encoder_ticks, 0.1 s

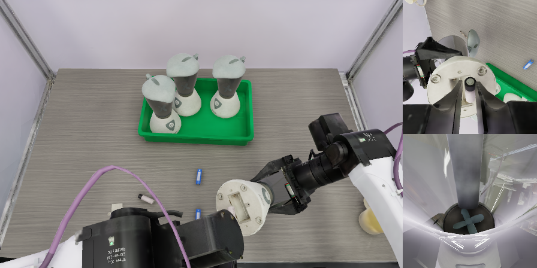R joints 10 80 76 -84 -45 73, 191 -125 250, -9 70 -71, -89 -38 -26, 61. L joints -79 88 106 -73 1 96, 98 -50 315, 8 -57 -82, -5 82 -58, 14. Camera -3 7 850, 50 -1 -86, -1 -100 1
2165,2954,2918,1094,1539,2876,61,1145,3044,3251,1219,2064,3141,14

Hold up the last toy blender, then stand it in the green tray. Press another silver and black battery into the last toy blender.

2163,2952,2917,1095,1542,2875,20,1155,3047,3218,1255,2066,3146,0
